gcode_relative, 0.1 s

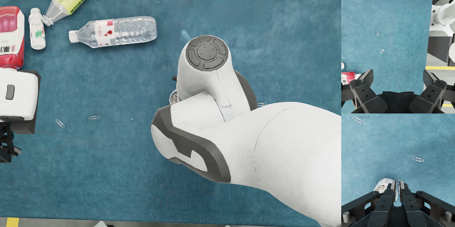R 446 -68 86, 1 2 -100, -96 27 0, 7. L 333 253 306, -1 -1 -100, -100 -3 1, 85. Camera 169 -29 1013, 27 1 -96, 5 -100 0

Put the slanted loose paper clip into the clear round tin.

T1 G91 G1 X5.7 Y4.3 Z0.4 A0.0 B0.0 C1.7 S0.0
